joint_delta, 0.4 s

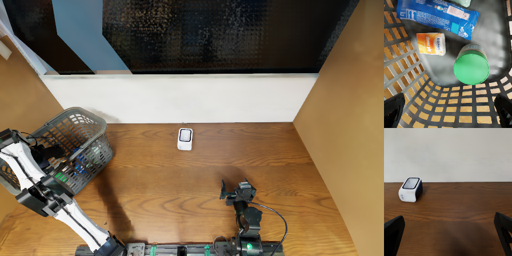R joints -4 1 1 -4 -8 1, 242 -241 195, 99 7 -8, 7 -100 0, 97. L joints 48 134 143 -86 2 100, 326 616 209, 18 16 -97, -76 -60 -24, 97. Camera -49 -47 916, 64 -1 -77, -2 -100 0

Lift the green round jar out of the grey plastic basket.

L471507465484396563500
